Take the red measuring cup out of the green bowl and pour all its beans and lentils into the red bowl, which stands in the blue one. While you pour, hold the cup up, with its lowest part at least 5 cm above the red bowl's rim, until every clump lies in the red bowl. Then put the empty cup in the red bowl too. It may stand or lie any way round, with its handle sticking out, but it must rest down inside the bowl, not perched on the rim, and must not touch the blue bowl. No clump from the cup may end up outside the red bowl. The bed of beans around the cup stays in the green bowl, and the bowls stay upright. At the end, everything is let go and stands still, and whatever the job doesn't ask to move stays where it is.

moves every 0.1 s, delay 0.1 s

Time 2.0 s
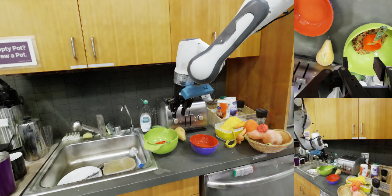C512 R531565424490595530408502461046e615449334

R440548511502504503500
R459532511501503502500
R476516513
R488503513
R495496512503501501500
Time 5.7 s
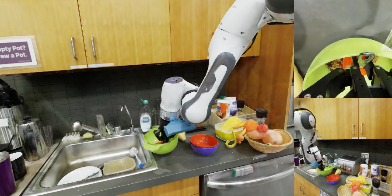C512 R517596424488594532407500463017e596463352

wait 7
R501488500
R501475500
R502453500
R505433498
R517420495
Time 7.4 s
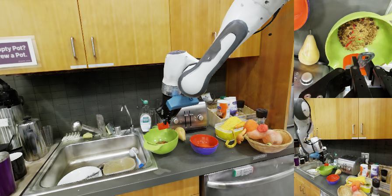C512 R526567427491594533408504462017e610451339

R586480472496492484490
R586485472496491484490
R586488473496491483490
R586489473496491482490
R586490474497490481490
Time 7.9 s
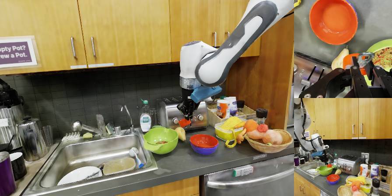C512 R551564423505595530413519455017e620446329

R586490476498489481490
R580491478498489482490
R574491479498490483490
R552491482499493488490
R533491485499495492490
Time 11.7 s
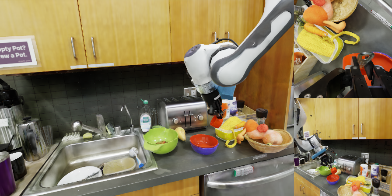C512 R583562416547582532450554432017e623444322

R491500512499487472490
R489500513499487472490
R488499513499487472490
R487498513500487472490
R486497512500487473490
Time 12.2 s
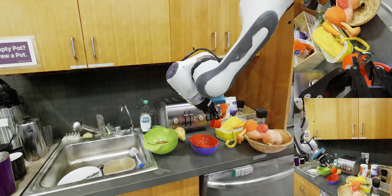C512 R580563418567563539485563424017e612449334

R485495511500487473490
R485495511500487473490
R484494510501486472490
R484495510501486473490
R484495508501487474490
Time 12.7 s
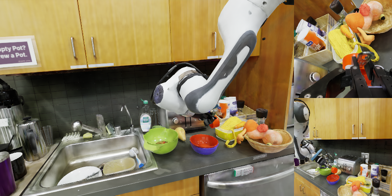C512 R577563420577543548514561422017e602455341

R487495507502490480490
R487494507502490481490
R487493508502490480490
R488492507502491483490
R488494506502491485490
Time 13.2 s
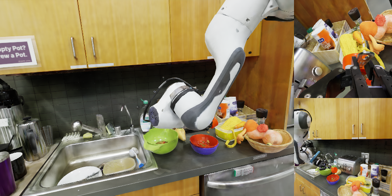C512 R574564421579525556538552424017e594461346

R489494505502492486490
R491492505503494490490
R493491505504495493490
R494490506504496496490
R495489506504497497490
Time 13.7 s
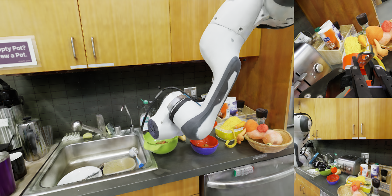C512 R572566421578517560548546425017e590464347

R495489505504497498490
R495489505504497498490
R496492503503498498490
R497494502
R499497501
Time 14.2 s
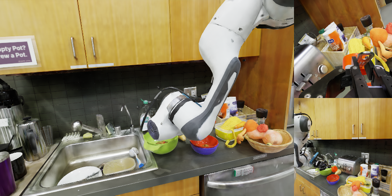C512 R571563422577514562550547427017e589465347

hold
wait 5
R501501499503503507490
R503502498506507514490
R504503497510512523490
R506505495512515529490
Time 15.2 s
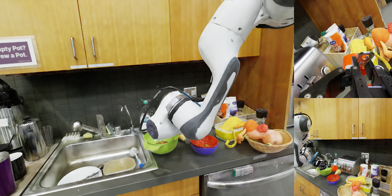C512 R571562423578515561545554429017e590464346

R506506495513517533490
R506506494513517535490
R505506494514518536490
R504506493514518536490
R503507492514518536490
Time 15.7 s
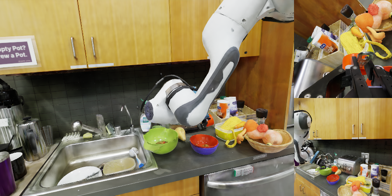C512 R571564423580533551511574434017e594461346

R503509492514517535490
R504511491514517535490
R505512489514518535490
R504514489514518535490
R504514489514518535490
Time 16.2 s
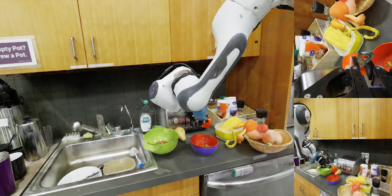C512 R570568423570557543464580452017e602455342

R503516488514518534490
R502517488514518534490
R501518487514518534490
R501519487514518534490
R501520487514519534490
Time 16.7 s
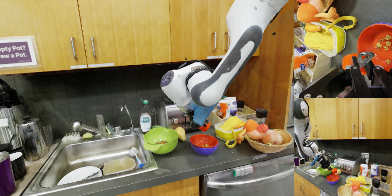C512 R569574423555572542431567474017e608451339

R501520489514519534490
R501521491514518534490
R500522492515517534490
R500524491514517534490
R500525490514518534490
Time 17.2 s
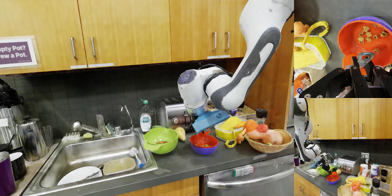C512 R568583423533582548407537501017e613449337

R499526490512517531490
R498528490510515529490
R497527490505511521490
R498527491501507514490
R498519492499505508490
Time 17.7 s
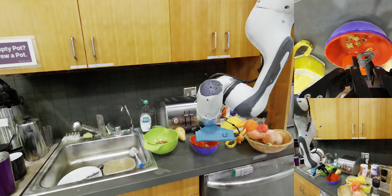C512 R568591422515581557402505519017e614450340

R497512494498503506490
R496506496498502505490
R495503497499501505490
R496503497499501505490
R496503496498501504490
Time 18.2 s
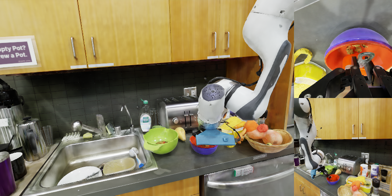C512 R568595421514581557402503521017e613451342

R498503496498501503490
R500503498
R500502498
hold
hold
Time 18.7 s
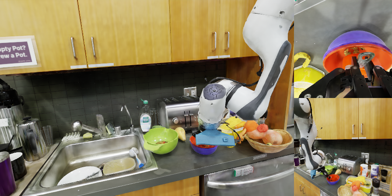C512 R567595420512582556402500522017e613451342

hold
hold
R500499499500500500517
R500499499500500500517
R500499499500500500517
R500499499500500500509
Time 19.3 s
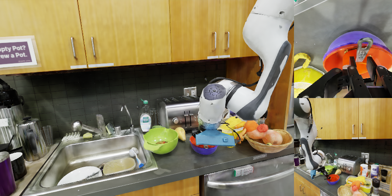C512 R567595420512582556402500522029e613451342

hold
hold
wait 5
R500488499
R500476499
R500455495
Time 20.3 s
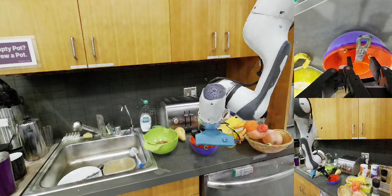C512 R566594420512582555403499523034e615450339

R500438490
R502432485501499499540
R504431481501499498540
R508452483502499497540
R510472487501499496540
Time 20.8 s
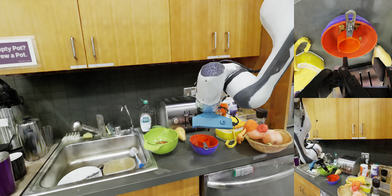C512 R564576419510583555403497523051e621446328

R509489490500499496530
R508498493499499496521
R506501496499499497511
R504500497500500497500
R503499498
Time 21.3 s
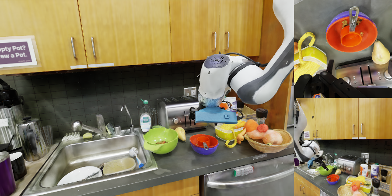C512 R565571416511582556403498522087e625444321

R502498499
R501498500
R501498501
hold
hold
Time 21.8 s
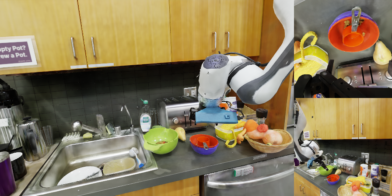C512 R566571416513582556403499523087e625444321

hold
hold
hold
hold
hold
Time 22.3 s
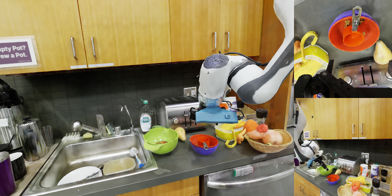C512 R566571416513582556403499523087e625444321

hold
hold
hold
hold
hold
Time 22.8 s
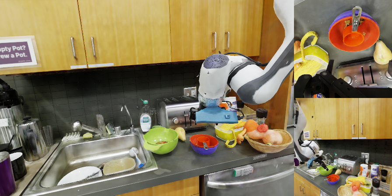C512 R566571416513582556403499523087e625444321

hold
hold
hold
hold
hold
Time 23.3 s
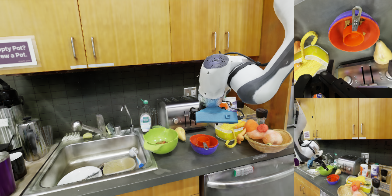C512 R566571416513582556403499523087e625444321

done
